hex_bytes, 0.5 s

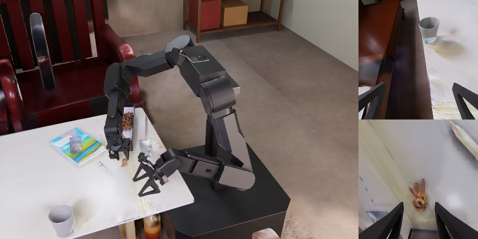R -268 1182 1406, 19 98 -2, -97 19 13, 45. L -154 1031 1058, -78 53 -33, -30 15 94, 99. Base. Camera 1214, 0 56 83, 100 0 0

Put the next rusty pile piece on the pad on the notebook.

7F27DB85D84C8098248B780080080080080080002C800800800
